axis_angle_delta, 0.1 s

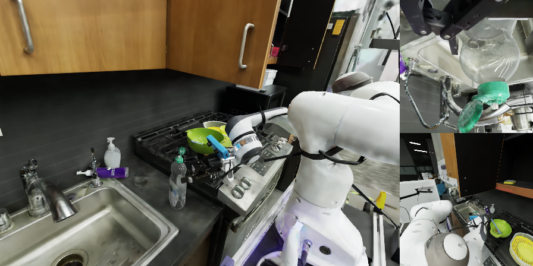R 413 92 287, 45 88 -13, -89 46 3, 84. Camera 0 515 727, 56 -72 -41, -76 -64 9

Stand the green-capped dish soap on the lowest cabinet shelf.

position: 0.5 -0.1 -0.3; rotation: -0.10 -0.97 -0.24 1.7; gripper: 8.4
